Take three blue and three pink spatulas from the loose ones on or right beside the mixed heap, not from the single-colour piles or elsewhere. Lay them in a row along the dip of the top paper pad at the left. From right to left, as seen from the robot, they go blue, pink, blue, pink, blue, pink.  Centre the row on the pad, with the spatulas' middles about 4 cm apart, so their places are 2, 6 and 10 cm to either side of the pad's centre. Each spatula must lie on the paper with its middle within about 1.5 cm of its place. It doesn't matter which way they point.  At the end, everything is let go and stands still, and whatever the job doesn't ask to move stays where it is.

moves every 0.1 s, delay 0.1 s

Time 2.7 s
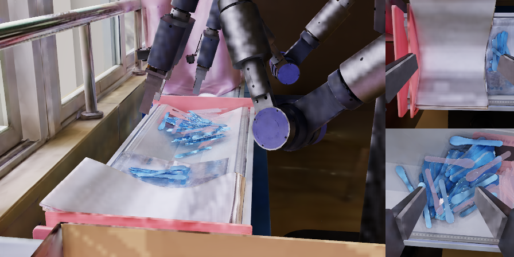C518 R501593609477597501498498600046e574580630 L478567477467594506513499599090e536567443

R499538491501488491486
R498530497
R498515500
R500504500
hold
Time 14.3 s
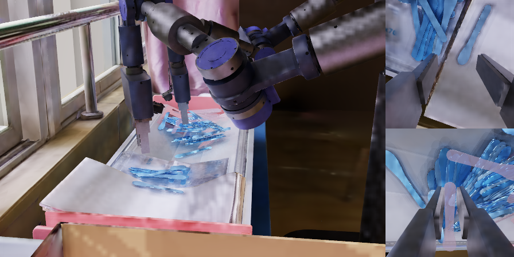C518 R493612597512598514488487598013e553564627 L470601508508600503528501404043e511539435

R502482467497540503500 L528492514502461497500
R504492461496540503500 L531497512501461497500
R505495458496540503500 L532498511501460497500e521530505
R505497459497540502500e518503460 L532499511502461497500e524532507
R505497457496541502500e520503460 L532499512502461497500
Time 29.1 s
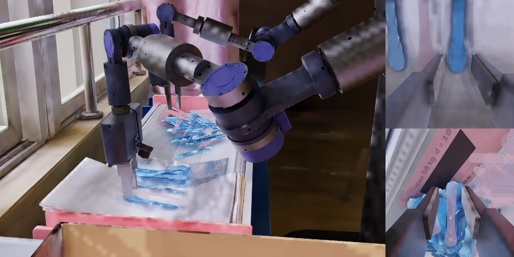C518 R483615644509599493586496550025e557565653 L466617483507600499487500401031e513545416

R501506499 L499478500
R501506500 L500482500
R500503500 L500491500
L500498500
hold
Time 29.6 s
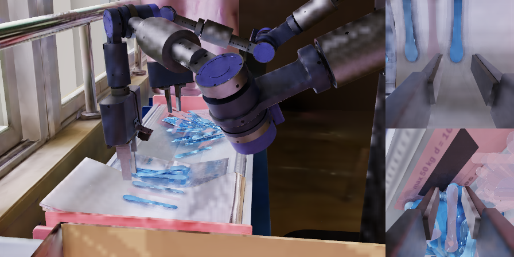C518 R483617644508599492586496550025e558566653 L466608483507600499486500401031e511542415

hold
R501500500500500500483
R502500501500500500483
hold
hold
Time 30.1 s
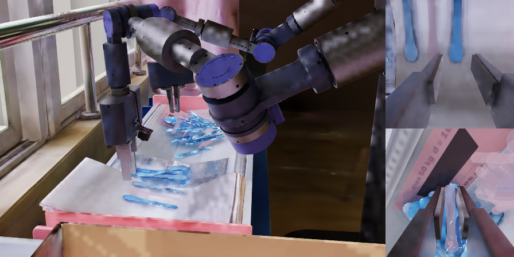C518 R483618644509599492586496550013e558566653 L466608483507600499487500401031e511542415

hold
R500500500500500500505
R499490500 L500495504500494500512
R499481501 L501490508500488500512
R499473499500501500500 L503483514500479500500
R498467495500503500500 L507479519501472500500
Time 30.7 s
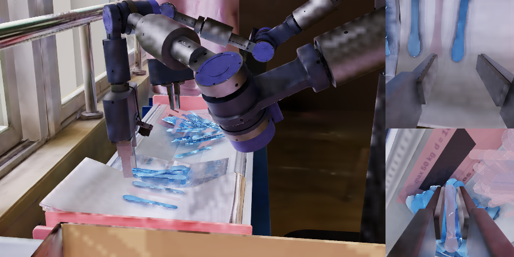C518 R483613643509599492586496551013e557565652 L466605485508600500502500400043e511542416

R502477472500504500500 L514481523502470500500
R507488450500504501500 L520486525501468500500
R509494440500503501500 L525493524501467499500
R509498439500504501500 L528497523502467499500
R509499438499504501500 L529498523501467500500
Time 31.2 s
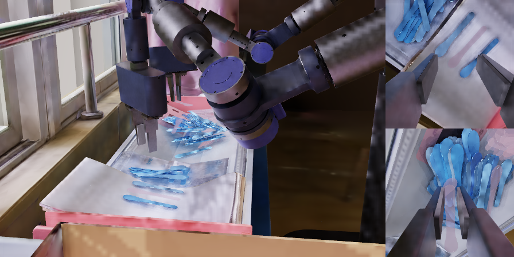C518 R485603622507599491590498543013e555565641 L475596498505600507561502421043e513546423

R510499439499504500500 L529499522501468500500e518524518
R510498440500504500500 L529499522501468500500e520525520
R510498438500504501500 L530499523501467499500
R510498439500504501500e507500454 L530498523502467499500
R510498439500503500500e508497454 L529499523502467500500
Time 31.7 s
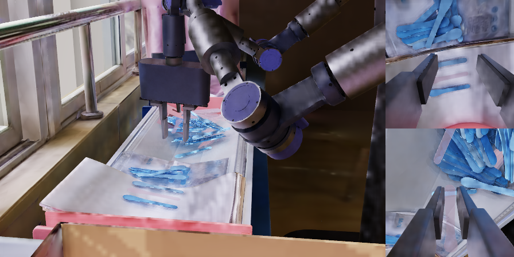C518 R491603593506599490593498536013e558567623 L489595509501599510595503469043e521556431

R510498439499503500500 L528499522501468500500
R509498442500504501500 L528499521501469500500
R510498449 L523501520501478500500
R510498455 L518504517500487499500
R508499465 L513508516500493500500
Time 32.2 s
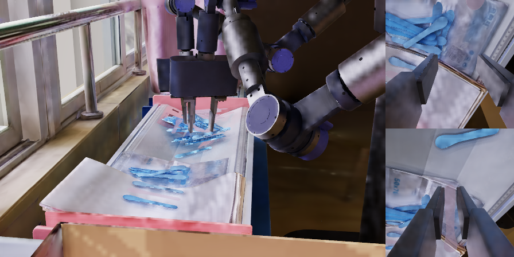C518 R497602560504599490595499530013e562565601 L504594521494599512596502528043e533564444

R507499473 L508511515
R504500486e498499501 L503513513
R501500497e495501509 L498514510e496497499
L498508505e495497497
L500502500
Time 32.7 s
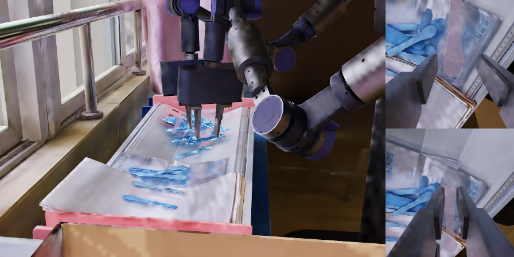C518 R499602550504599490595499530013e562563597 L507601528494599511595502532043e536565447

hold
hold
L498500499500500500474
L496500499500500500474
L497500499500500500491
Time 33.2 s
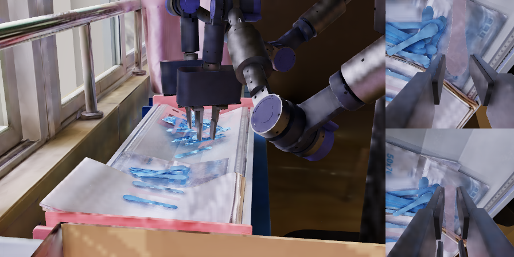C518 R499602551504599491595499530013e562563597 L506601527494599511595502532024e535565447

L499500500500500500495
L500500500500500500495
L500500500500500500495
R500500500500500500514 L500499501500500500505
R500500500500500500512
R498495506 L500500488
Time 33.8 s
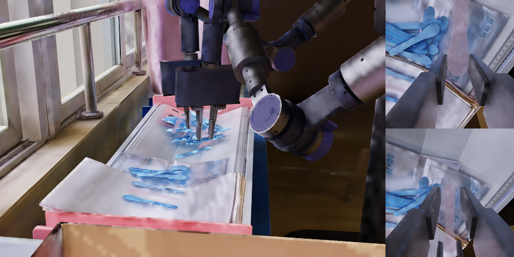C518 R499602551504599490595499530024e562563598 L506601527494599511595503532022e534565446

R496491513 L501501476
R495489523e491501519 L490503469500513500500
R495489531e491502525 L478505465499525500500e480494461
R496494541501498501500 L471504464498534501500
R499498545503496501500 L469504465498541501500
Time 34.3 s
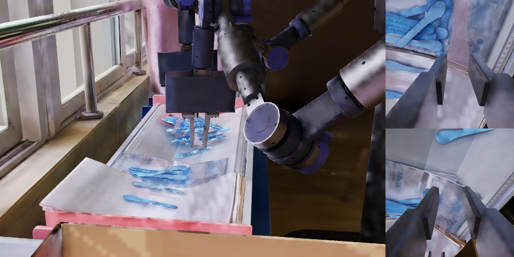C518 R497597562503600491595500531025e559564605 L500602514497599512600503504022e530564433

R500501549504496501500 L469504466498542501500
R500503552504496501500 L469504466498543501500
R500503553504496501500 L468504466498543501500
R500503554504495500500 L467504465497542502500
R500503553504495501500 L469504466498543502500
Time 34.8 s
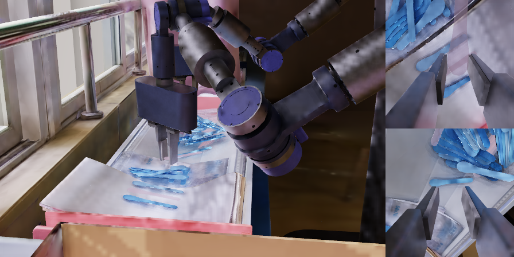C518 R496597589502600498592499539025e558568622 L484605495503600508568504427022e519554416

R500503553504496501500 L469504467498543501500
R500503553504496501500 L469504467497542501500e491485488
R500502554505495501500e507504531 L469505468498541501500e493487490
R501503552505495501500e508503529 L475511473499525501500
R500503551504496501500 L480516478499511501500
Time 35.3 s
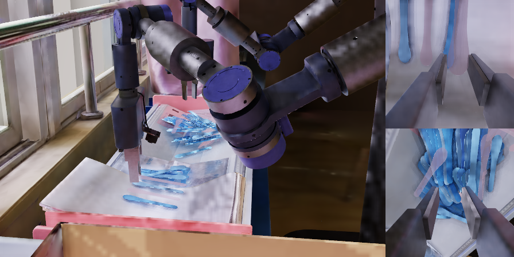C518 R496598614500600505588498548025e560570639 L469607479504600502498502400022e513545408

R500510542502498500500 L490520488499505500500
R500516533 L499521498
R501518519 L501518500
R501519507 L500515500
R500511502 L500507500
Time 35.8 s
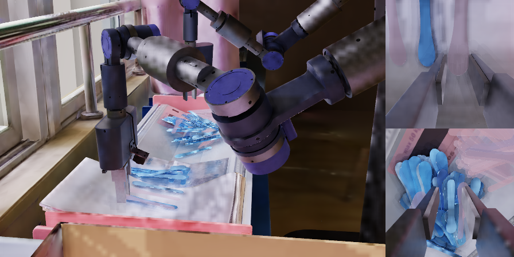C518 R496605635499600509587496549025e565572652 L463617473503600501489501401022e514546405

R500503500
hold
hold
R501505500499499502500 L500500501500500500514
R501509499497498504500 L500500500500500500508
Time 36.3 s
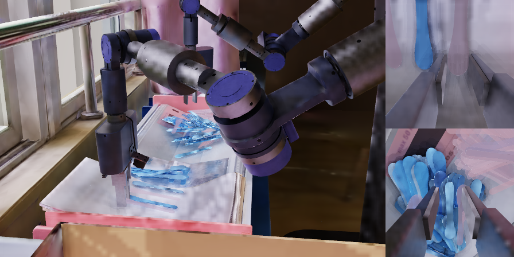C518 R496608635499600509587497550025e568573653 L463618473504600500489501401027e515546405

R502512499496498505500
R502512499497499505500
R502509499 L500493500
R501507499 L500486500
R500506500 L500481499
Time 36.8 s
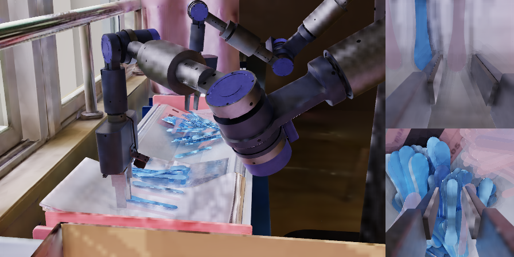C518 R497613634492600504585505552025e574577654 L464618473504600500489500401031e515546406

R500505500 L500476500
R500505500 L499479500
R500506500 L499483501
R500504500 L500490501
L500497500
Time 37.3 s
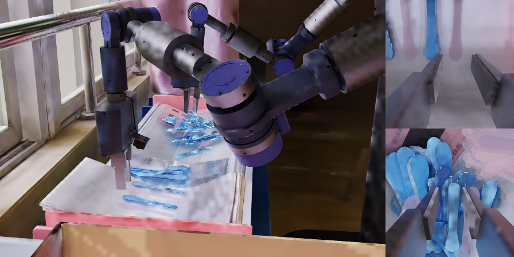C518 R496615634491600503585506552025e575578654 L464608473504600500488500401031e512543405

hold
hold
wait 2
R501500501499500500483
R503500502499500500483
R502500502
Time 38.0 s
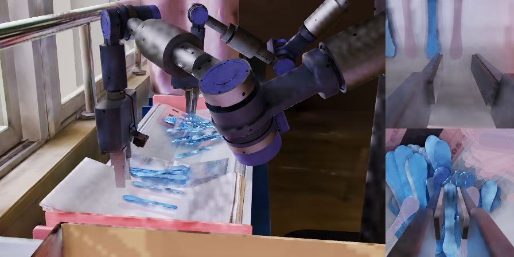C518 R497616634492600503585506552013e576578654 L463607473504600500488500401031e512542405

hold
hold
R500500500500500500505
R501490500 L501493505500492500512
R502480500 L502486511500485500512
R502475492499501499500 L506480519501476499500
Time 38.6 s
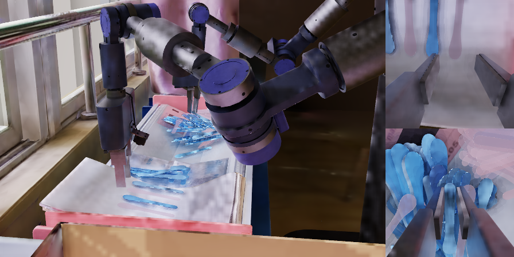C518 R498614634492600503585505552013e575578654 L464605474504600500497500400041e512542406

R501472485499503498500 L511475527501469499500
R499481464498504498500 L520481532500466500500
R497491445497505498500 L527489534500464500500
R498496439496505497500 L530494534501465499500
R498497438496505497500 L531498533501464499500
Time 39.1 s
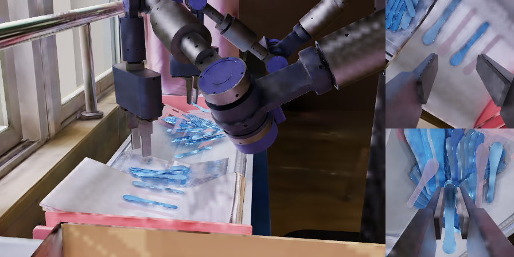C518 R497604617496600499589504545013e567575642 L473595490504600504558501419043e513545417

R498498437497505497500 L532498533501464499500e516523529
R497497437497504497500e493493449 L532498533501464499500e519523531
R497497437496504498500e495491449 L534498534501464499500
R498497437497506498500 L533498533500465499500
R499497439497505497500 L532498532500465499500
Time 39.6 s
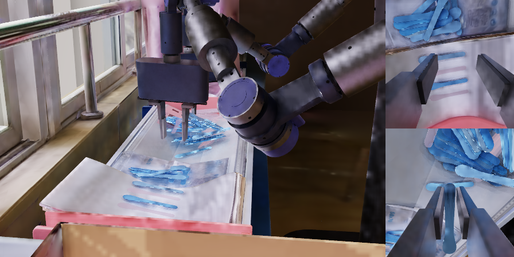C518 R497603584501600494594501535013e563571618 L490594507501600507598500479043e521555432

R499497441497504497500 L531498532501465499500
R502498448498503498500 L526500528501473500500
R504497454 L521502524500482500500
R506498464 L515507521500491500500
R507499473 L510511518
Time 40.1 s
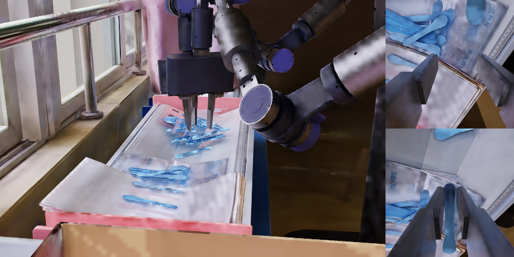C518 R498602556505599490595499530013e562565600 L504593523498600509596499529043e530560447

R504500486 L504514514
R501500496e496500507 L499515511
Re495501509 L499509505e497497498
L500502501e495497497
hold
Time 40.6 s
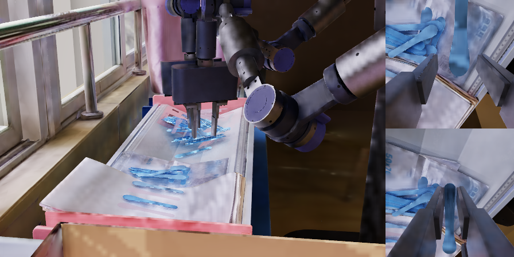C518 R500602551504599490595499530013e562564598 L506600528499600508596499529043e532561449

hold
hold
hold
L501500500500500500474
L502500501500500500474
L501500501500500500491
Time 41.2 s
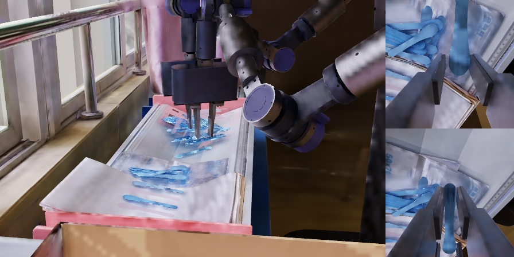C518 R500602551504599490595499530013e562564598 L506600528499600508596499529026e532561449

L501500500500500500495
L500500499500500500495
L500500500500500500495
L500500500500500500505
R500500500500500500514
R500500500500500500512
R497494510 L502500490
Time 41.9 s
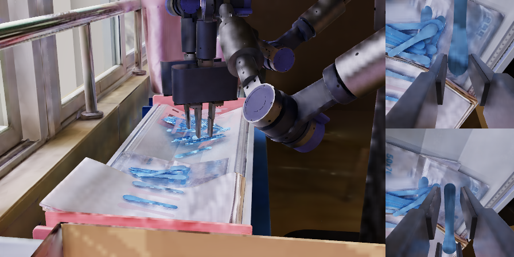C518 R499602551504599490595499530024e561563599 L506600528499600508596499530022e532561448

R495488519 L503501480
R492490527500493501500 L493503470500508500500e491503470
R490493532500486501500e486498529 L482504463500516500500e485499463
R491498529501472501500e484496530 L474505460500527500500
R492502523501460502500 L472505461500537500500
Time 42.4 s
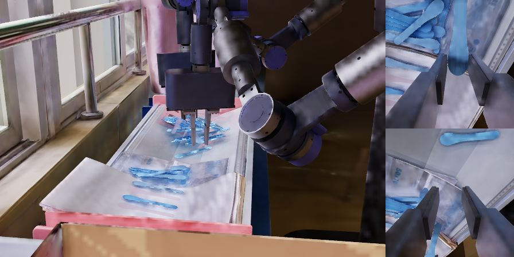C518 R496598563505599491588500548025e557563607 L502601514500600508600499509022e528562436

R493503521501458501500 L470505461500539500500
R493503522501458501500 L469505460500539500500
R493503521500458502500 L469505460500539500500
R493504522501458502500 L469505460500539500500
R493504521501458502500e495497516 L470505461500539500500
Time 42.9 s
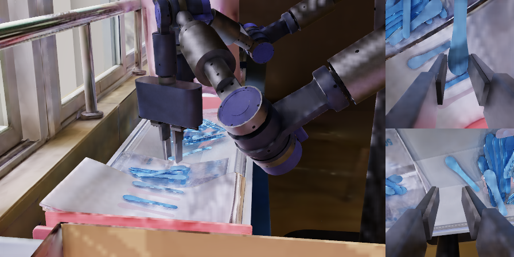C518 R493599572507600496531501595025e550560620 L488603496506600507582500442022e520555418

R493503520501458502500e497498515 L470504461500539500500
R494504520501458501500 L470504460500539501500e494487479
R494505521501458501500 L470504461500538501500e495488481
R493504521501458502500 L473506464500536500500
R494504520501458502500 L474506466500533500500
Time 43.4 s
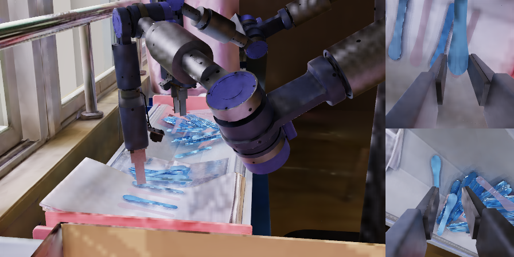C518 R489602583505600503449500586025e547558631 L472606475508600502516500401022e515547405

R493504521501458502500e502501520 L481513475500517500500
R493505521501458502500e504502519 L486519483
R493510522500467501500 L494520491
R493515525500475500500 L499518497
R495520517501487500500 L500515499
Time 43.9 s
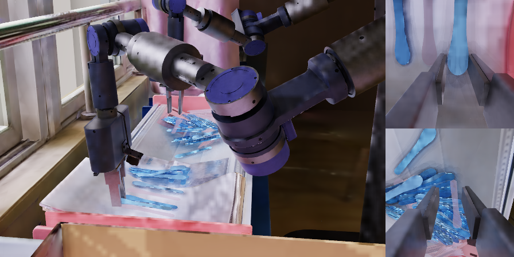C518 R485605595498600504402497520025e548558644 L462614463508600500488501401022e514544400

R497524509 L500513500
R499515504e508509497 L500507500
R500503501e505506496
hold
hold
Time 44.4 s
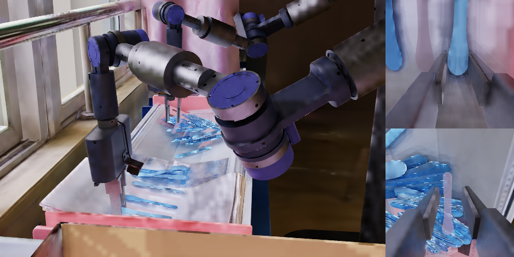C518 R483612600497600505401497514025e550561647 L462618463508600500488501401022e515545400

hold
R501505499500500499500 L501500500500500500514
R501510498501500498500 L500500500500500500508
R501512498502501497500
R501512498503501497500
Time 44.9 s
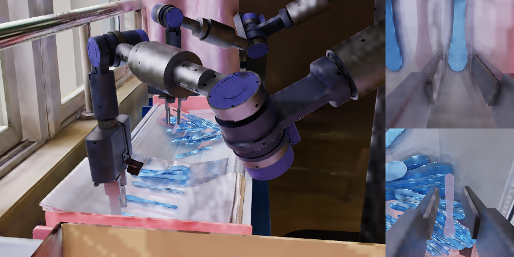C518 R484615600500600506401499514025e550561646 L463618463508600500488501401032e515545400

R501509498 L500493500
R500506499e504505493 L500486500
R500506500e505506494 L500480500
R501506499 L500476501
R501506500 L499478500
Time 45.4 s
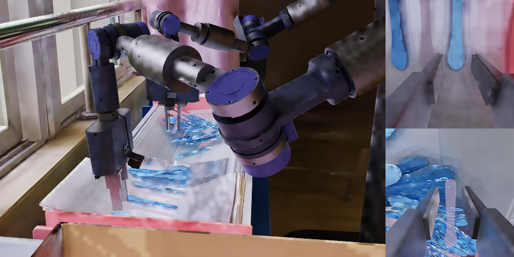C518 R484619599502600508401501515025e551562642 L463613463509600499487500401031e514544400

R500506500 L499482500
R500503500 L500491500
hold
hold
hold
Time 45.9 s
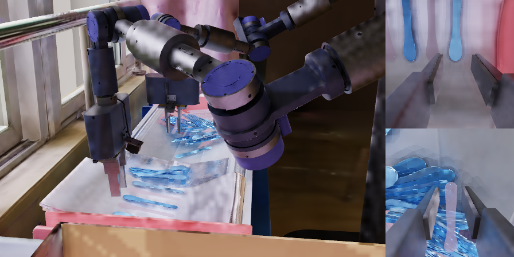C518 R484621599502600508401501515025e551562642 L463607463508600499487500401031e513542399

R500500500500500500483
R500500500500500500483
hold
hold
hold
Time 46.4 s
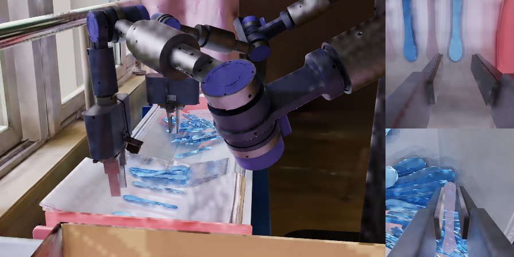C518 R484621599502600508401501515013e551562642 L463607463508600499487500401031e513542400

R500500500500500500505
R500490499 L501494505500495500512
R500480499 L501489509500490500512
R500479499500512500500 L503483515501483500500
R499478499500524500500 L506478521501478500500
R500477496500534499500 L514481528501474500500
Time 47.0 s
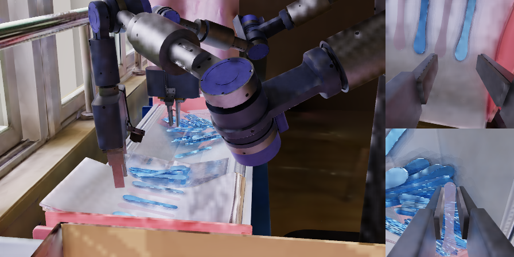C518 R485614599503600508404501528013e550561640 L464602467508600501509500400043e512542402

R501476493500542499500e497498475 L520486533501470500500
R504481486500543500500e501501470 L524492534501470500500
R506486478499543500500 L527497534501470500500
R508493475499542499500 L528499534501470499500
R508496474500542499500 L528499534501469499500e513522525
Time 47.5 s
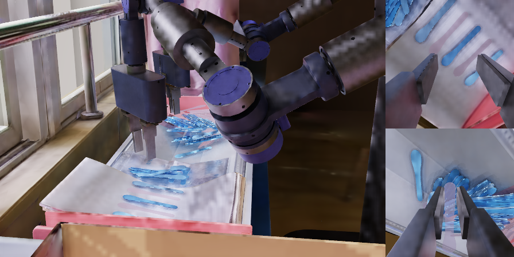C518 R486604592508600503454501589013e549560627 L475595485506600507564502423043e514547411

R508498474500542499500 L528498534501469500500e515523528
R508498473500542499500 L529498534501470500500
R509498473500543499500 L528499534501470500500
R508498474500543500500 L527499534501470500500
R508499474499542499500e517505467 L528498534501470500500
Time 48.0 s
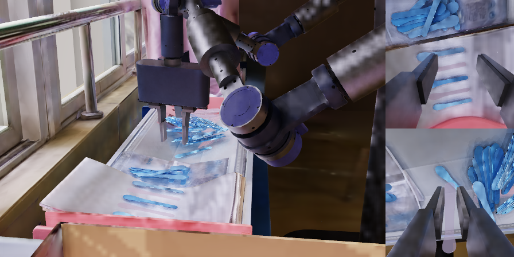C518 R490602578509599496537500593013e554562612 L490594503500599511597503475043e522557426

R508499474499542499500e518504467 L528498534501469500500
R509499473500543499500 L525499530501473500500
R509499474500542499500 L522500527501477500500
R510499468500527500500 L517502523500486500500
R512499462500514500500 L512504519500495500500
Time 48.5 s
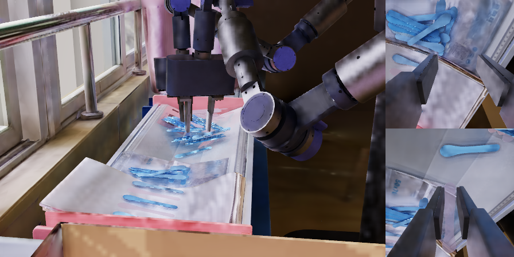C518 R495602564505599490592499538013e563564597 L503593520495599512597502526043e530562441

R511498466500506500500e504498491 L507508516
R509499472e499499499 L505511515
R504501487 L501512512
R501500497 L498513509
L499507505
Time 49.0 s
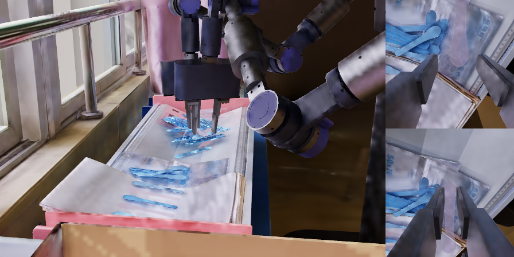C518 R499602551504599490595499530013e566563591 L505598527494599512596502529043e533563447

Re497501506 Le496497498
Re496501506 Le496497498
hold
hold
hold
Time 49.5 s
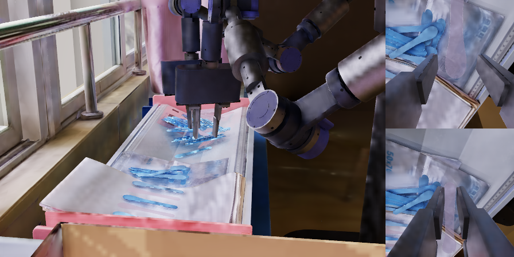C518 R500602550504599490595500531013e566563592 L506601528495599511596502529043e533563447

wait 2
L499500500500500500474
L498500500500500500474
L499500500500500500491
L500500500500500500495
L500500500500500500495
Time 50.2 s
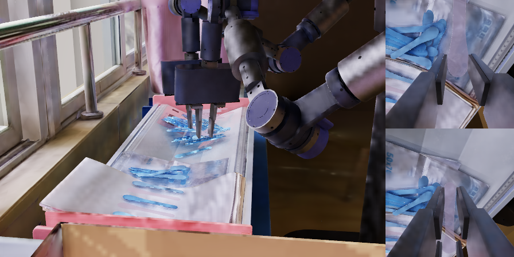C518 R500602550504599490595499530013e565563592 L506600528495599511596502529023e533563447

L499500500500500500495
R500500500500500500517 L500500500500500500505
R500500500500500500517
R499497503500500500505 L501500488
R498495506e492500513 L501500476
R497493511e489500517 L490503464500511500500
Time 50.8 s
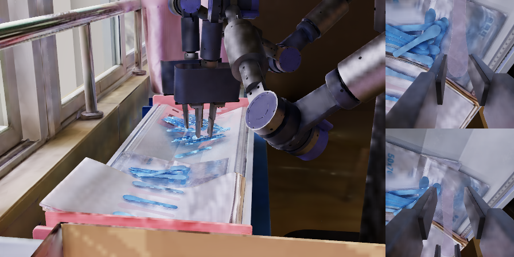C518 R499601551504599490595500530030e565563593 L505600525494599511596503529023e532563443

R496491515 L479505456499523500500
R499491517 L471505452499534500500
R502491520 L467505451499542500500
R504492521 L465505449498542501500
R506494521 L466505450498543501500
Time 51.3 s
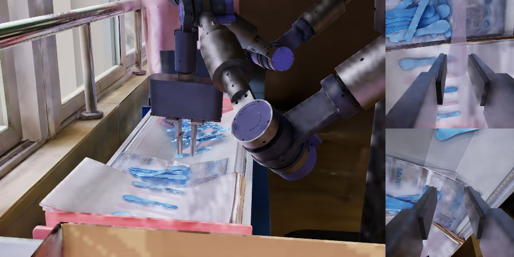C518 R498596558503599490595500530030e561563599 L495602504500599511597503476023e525561422

R509496521e500508519 L465505450498543500500
R510496521e501508519 L465504450499543500500
R510497521 L466504450499543501500
R510497520 L466505450498543501500
R510497520 L467505451498542501500
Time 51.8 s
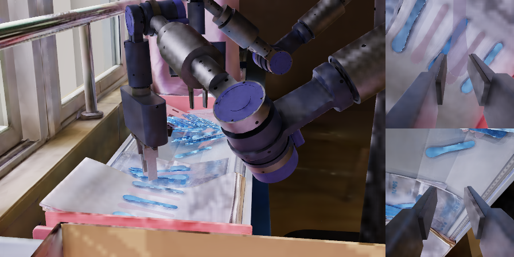C518 R503593569503599490595500530030e562567607 L477605477506600506544503410023e517549402

R510497519 L468504453499540501500
R508497517 L475510462499524500500e500494487
R507498515 L481515472499509500500e503502493
R506498511 L491520486500504500500
R505499508 L498522497
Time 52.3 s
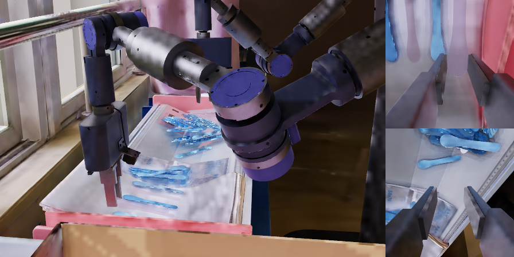C518 R507592579503599490595500530030e564571613 L462609456506600500487501401023e515543393

R502500504 L501519499
L501515499
L500508500
L500502500
hold
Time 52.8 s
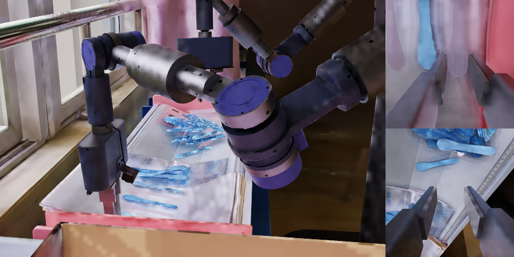C518 R508591581503599490595500530030e564571614 L461618454507600500487501401023e517546393

hold
L500500500500500500514
L500500500500500500508
hold
hold
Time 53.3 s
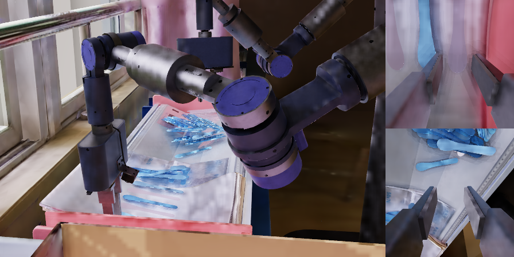C518 R508591581503599490595500530030e564571614 L461618454507600500487501401032e517546393

hold
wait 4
L500490500
L500480500
L500474502
L500470504
